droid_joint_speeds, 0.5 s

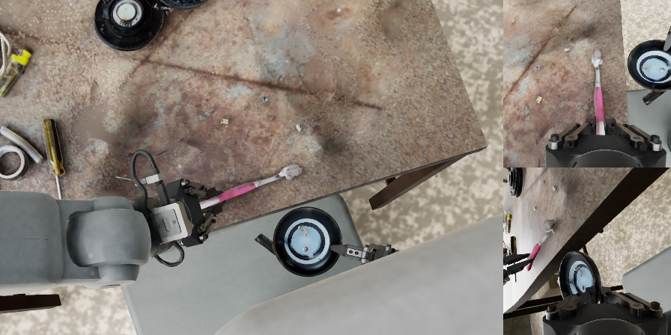R joints 45 -49 -145 121 86 -17 -13, 132 -145 -25, 48 64 -59, -27 -53 -80, 7. L joints -34 -60 115 -125 -63 20 -19, 263 -4 18, 15 -51 -85, -98 3 -19, 13. Camera 123 -1 1009, 17 -6 -98, -35 -94 0

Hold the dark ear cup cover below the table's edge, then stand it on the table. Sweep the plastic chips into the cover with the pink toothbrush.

[0.01, 0.00, 0.01, 0.00, 0.01, -0.01, 0.01, 1.00, -0.07, -0.04, 0.06, 0.02, 0.14, -0.06, 0.16, 1.00]
